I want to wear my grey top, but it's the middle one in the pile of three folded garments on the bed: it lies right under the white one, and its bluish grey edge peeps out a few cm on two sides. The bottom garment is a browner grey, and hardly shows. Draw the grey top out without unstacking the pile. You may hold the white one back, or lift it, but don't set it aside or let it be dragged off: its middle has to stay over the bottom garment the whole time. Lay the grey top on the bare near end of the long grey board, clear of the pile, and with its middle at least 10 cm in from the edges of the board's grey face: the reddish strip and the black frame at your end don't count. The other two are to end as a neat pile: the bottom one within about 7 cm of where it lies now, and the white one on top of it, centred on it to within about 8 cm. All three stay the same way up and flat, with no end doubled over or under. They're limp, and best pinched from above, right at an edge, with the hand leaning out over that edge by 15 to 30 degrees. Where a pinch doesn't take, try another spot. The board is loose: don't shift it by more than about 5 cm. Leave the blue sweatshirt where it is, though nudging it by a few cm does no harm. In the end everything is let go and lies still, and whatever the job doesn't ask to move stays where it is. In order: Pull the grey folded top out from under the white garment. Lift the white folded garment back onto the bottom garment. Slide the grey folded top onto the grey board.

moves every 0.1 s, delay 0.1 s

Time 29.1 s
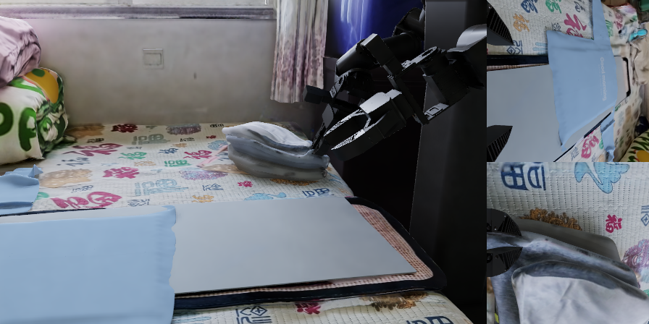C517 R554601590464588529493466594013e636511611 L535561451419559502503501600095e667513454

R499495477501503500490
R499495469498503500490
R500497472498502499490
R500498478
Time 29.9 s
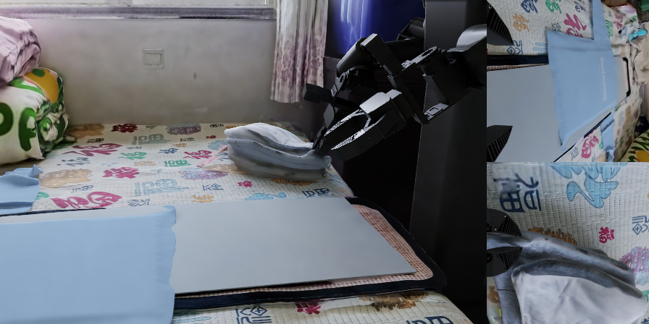C517 R553598578465588532498465594013e635516601 L535561451419559502503501600095e667513454

R501500489
R501500489499501500490
R502500490e496501500
R502500489e495501501
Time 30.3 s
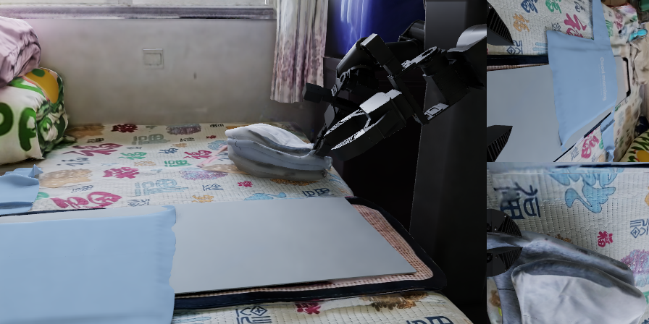C517 R553597574466588533500465594013e635517598 L535561451419559502503501600095e667513454

R501501493
R501501495
R501502497
R501502497
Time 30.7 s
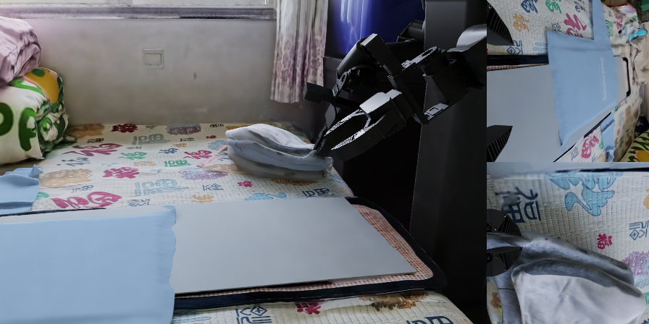C517 R553597573466588533500465594013e634517599 L535561451419559502503501600095e667513454

R501501497
R501501497
R501501497
R501501498
R501501499
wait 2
R499501489500504499490 L503505507501502497494
R497501479499507499490 L506511514503503493494
